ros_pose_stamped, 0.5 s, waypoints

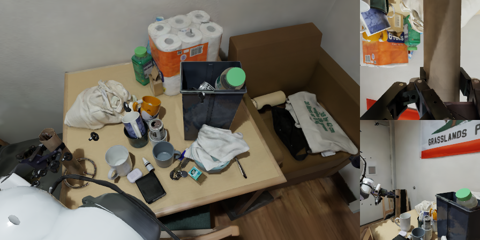R 606 320 240, 84 -46 -28, 49 87 1, 46. Camera 149 0 919, 56 -13 -82, -23 -97 0
pose: {position: {x: 0.6064, y: 0.3204, z: 0.2402}, orientation: {x: 0.204, y: 0.775, z: -0.145, w: 0.580}}
gripper: {position: 0.0458}

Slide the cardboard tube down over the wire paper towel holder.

pose: {position: {x: 0.6074, y: 0.3213, z: 0.2277}, orientation: {x: 0.209, y: 0.768, z: -0.153, w: 0.586}}
gripper: {position: 0.0453}
